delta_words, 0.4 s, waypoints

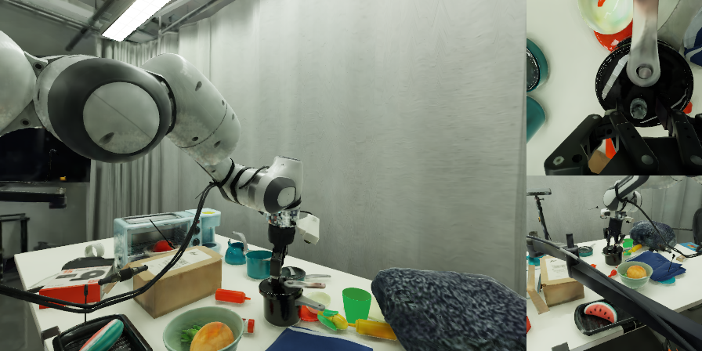R 42 312 733, -7 98 18, -21 16 -97, 44. Camera 429, 0 3 100, 100 -1 0

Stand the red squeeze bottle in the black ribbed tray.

R left 31 up 14 away 22 cw 1 tipleft 4 close 1
